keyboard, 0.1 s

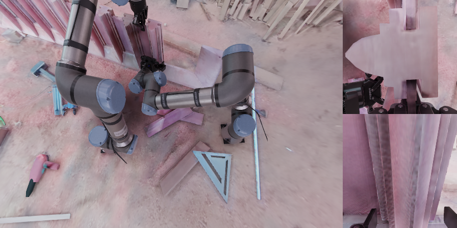R -98 884 677, 31 42 85, 94 -1 -34, 88. L -156 670 720, 0 100 0, 35 0 94, 12. Camera 1112, -1 94 33, 100 1 0

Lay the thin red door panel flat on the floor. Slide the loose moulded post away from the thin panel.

R> d5 s2 L> x12
